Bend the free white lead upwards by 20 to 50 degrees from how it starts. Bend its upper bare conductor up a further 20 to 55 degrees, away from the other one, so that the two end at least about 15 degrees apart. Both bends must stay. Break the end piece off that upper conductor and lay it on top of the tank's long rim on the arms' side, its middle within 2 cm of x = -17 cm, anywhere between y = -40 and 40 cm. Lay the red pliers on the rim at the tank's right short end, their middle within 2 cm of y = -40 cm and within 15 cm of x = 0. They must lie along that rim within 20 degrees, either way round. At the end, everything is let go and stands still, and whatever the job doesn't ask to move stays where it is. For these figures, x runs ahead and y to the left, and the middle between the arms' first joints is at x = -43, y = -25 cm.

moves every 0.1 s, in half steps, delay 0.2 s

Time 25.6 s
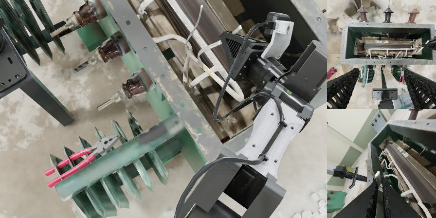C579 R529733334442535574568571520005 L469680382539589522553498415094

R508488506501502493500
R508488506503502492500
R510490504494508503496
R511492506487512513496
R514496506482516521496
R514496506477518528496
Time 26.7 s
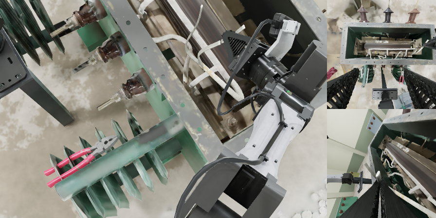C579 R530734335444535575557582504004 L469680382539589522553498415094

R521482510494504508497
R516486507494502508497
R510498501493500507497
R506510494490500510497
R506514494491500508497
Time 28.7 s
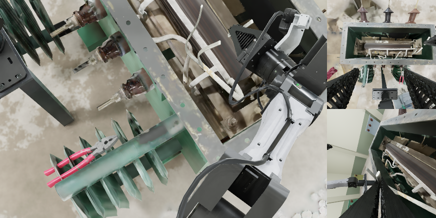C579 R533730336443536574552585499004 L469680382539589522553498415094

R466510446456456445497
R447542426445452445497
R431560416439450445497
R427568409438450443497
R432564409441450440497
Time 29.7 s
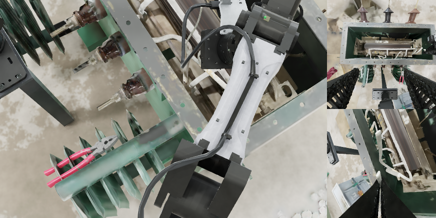C579 R518736325460589521591538515004 L469680382539589522553498415094

R471510414458454432497
R479514419463460438497
R486520424469466443497
R499518439480478458497
R510510459492488469497
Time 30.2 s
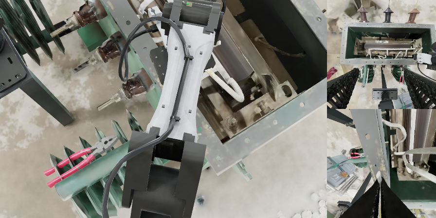C579 R505746313492599488591512539004 L469680382539589522553498415094

R518500482501496479497
R520494492504498482497
R518492493504498484497
R517498492503498486497
R516500490503498486497
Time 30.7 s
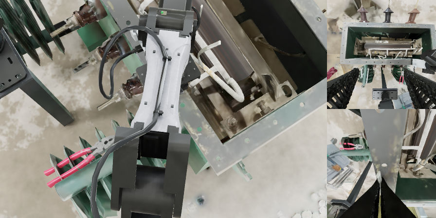C579 R504751309499599483590508543004 L469680382539589522553498415094

R516502490501498484497
R516502490500498486497
R518502490500500486497
R517502489500500486497
R517502489500498486497
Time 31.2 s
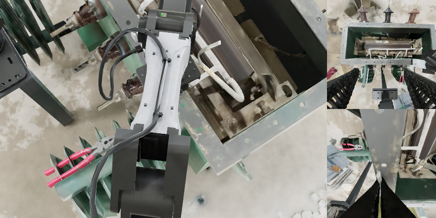C579 R504751309500599484590507543004 L469680382539589522553498415094

R516502487499498484497
R516502487497498486497
R516502487497498486497
R517502489497500486497
R517502489499500487497
R517502489499500487497
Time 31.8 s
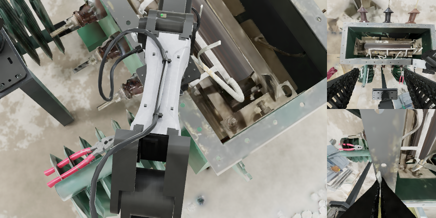C579 R504751309500599485590507543004 L469680382539589522553498415094

R516502490497500489497
R513502490496500490497
R510502490496500493497
R506502489497500494497
R503502489
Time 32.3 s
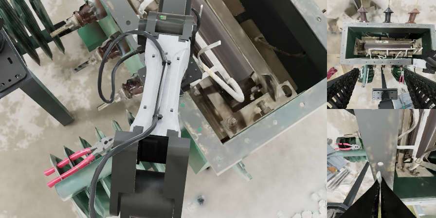C579 R506751309504599486590503544004 L469680382539589522553498415094

R501502490
R500502492
R499502490
R499498499494502503497
R497494506496502507497
R501494507496502507497
R503496508496500507497
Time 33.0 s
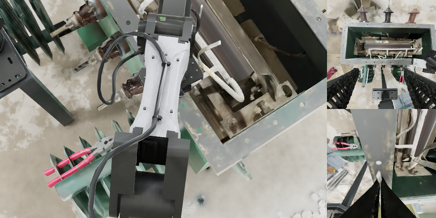C579 R507751309506599487590501544004 L469680382539589522553498415094

R500498500493500507497
R497498494493500507497
R497498492493500507517
R494496491493500507517
R494496491493500507513
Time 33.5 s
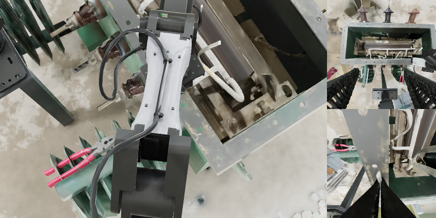C579 R507751311506599488590500544005 L469680382539589522553498415094

R492498491493500507500
R493498493493500507500
R494498494496500507500
R496484496497500503505
R497472497497498497505
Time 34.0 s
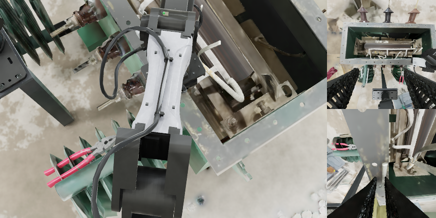C579 R508751310505599485590502543019 L469680382539589522553498415094

R490446493504474499500
R480430486511450503500
R466432469514432506500
R452434460518420507500
R437462459520414509500
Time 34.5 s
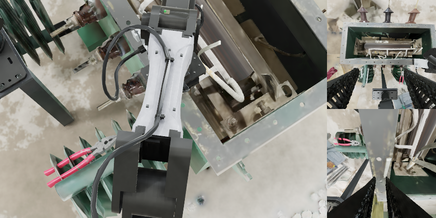C579 R507747308505599484585505553024 L469680382539589522553498415094

R428492462520412511500
R425510464520412511505
R424514469521412513505
R422510473524412513500
R422510473525412514500
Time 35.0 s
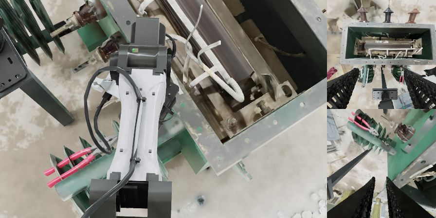C579 R494746292504599486543511590028 L469680382539589522553498415094

R419530476521414518500
R419552478513418521500
R414582484504422524500
R410604486496426527500
R410628488489432525500
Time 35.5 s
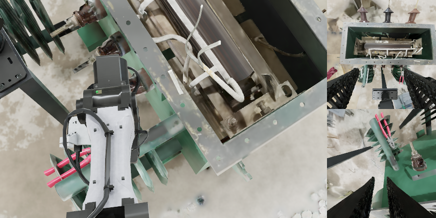C579 R480754282500599488492512599028 L469680382539589522553498415094

R412636491486440525500
R419634518489466520500
R423628548491488517500
R425626575494506511500
R426624573493514507500
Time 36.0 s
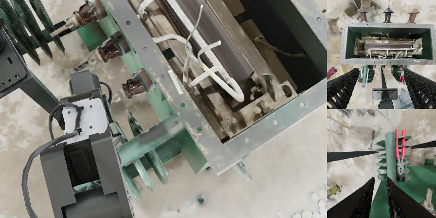C579 R467781279496595469461527588028 L469680382539589522553498415094

R429616551493514504500
R432608531492514503500
R449576508494512503500
R463550500497510503500
R476524493499508501500
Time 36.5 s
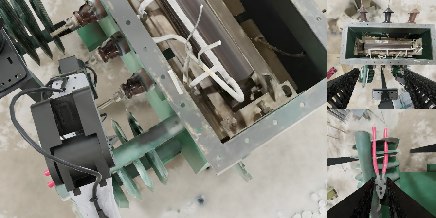C579 R455806290492593464463531588028 L469680382539589522553498415094

R480516500501506501500
R482512501503504503500
R483510497
R484508499
R486508497
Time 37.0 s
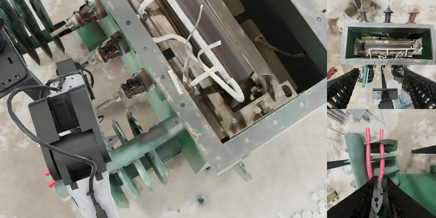C579 R454809289492593463465532588028 L469680382539589522553498415094

R484508496
R484508496
R487506496
R493504496
R499502496
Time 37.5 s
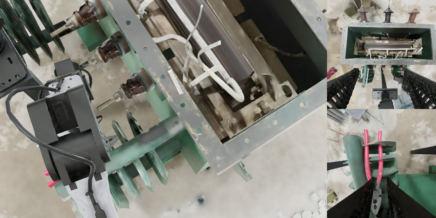C579 R453809290491593464465531589028 L469680382539589522553498415094

R503502494
R503502494
R504502493
R503500494
R504500496
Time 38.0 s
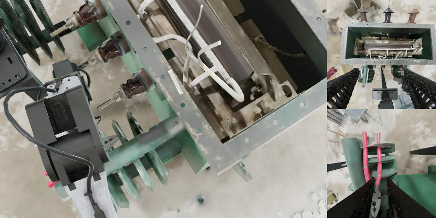C579 R452810290490593465466530589028 L469680382539589522553498415094

hold
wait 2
R501512499
R500524497
R499534493
R497534494
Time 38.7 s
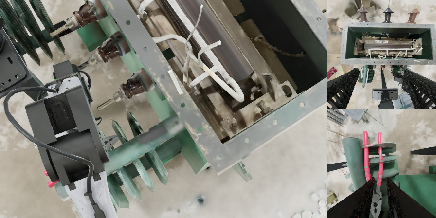C579 R452811289490593464466531589028 L469680382539589522553498415094

R494522500
R494520497
R494518494
R496520493
R499520490
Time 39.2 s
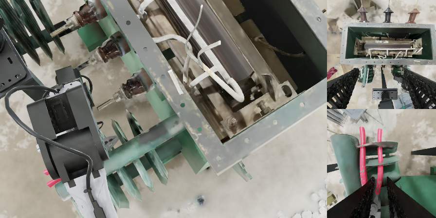C579 R452816288489593465466530589028 L469680382539589522553498415094

R500522489
R501520487
R501516487
R503512486496500496500
R506510486496500496500
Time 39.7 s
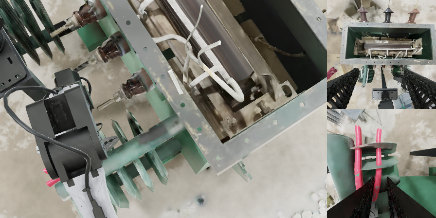C579 R451818288488593466465528590028 L469680382539589522553498415094

R506508486496500496472
R506508486496500496472
R504508493499498496486
R504508493500494497486
R506508494500494497486
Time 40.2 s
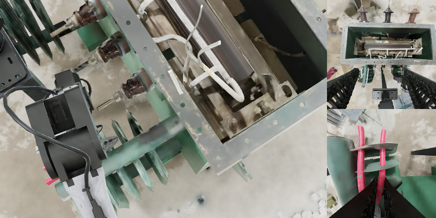C579 R451819287488593465468530590015 L469680382539589522553498415094

R506508494500494497490
R506508494500494497490
R506508494500492497490
R506508494500492497490
R506508494500492497490
R506508494500492497490
R506508494500492497490
R506508494500492497490
R506498497500492497490
R507490501500492497490
R516454501500492497490
R523418500500492497490
R533378490499504499490
R538346485500514500490
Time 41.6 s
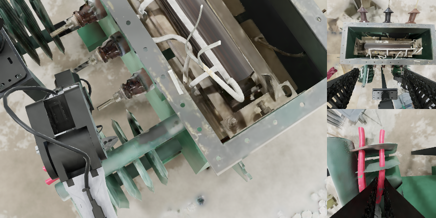C579 R451818286488593465469530590013 L469680382539589522553498415094

R550322465493526501490
R550314451489534503490
R540318449489538506490
R527322462493542510490
R521326473497548514490
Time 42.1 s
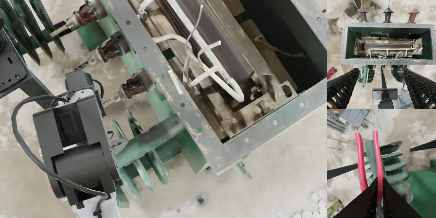C579 R460792279483593467480530594011 L469680382539589522553498415094

R521332476499554516490
R523340477499562516490
R524348479499566516490
R524352482497568517490
R523354483499570518490
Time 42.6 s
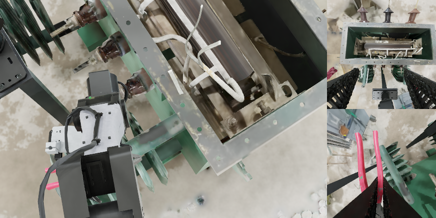C579 R466768276471592476505527596011 L469680382539589522553498415094

R524358482499570518490
R523360477499570518490
R531380480499570518490
R538398482499570516490
R547422485499570513490
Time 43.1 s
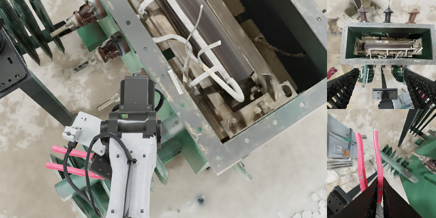C579 R474743275458590496546525585011 L469680382539589522553498415094

R552434490500570511490
R557440495504570510490
R558440499506570509490
R558440502508568509490
R559440503510568507490
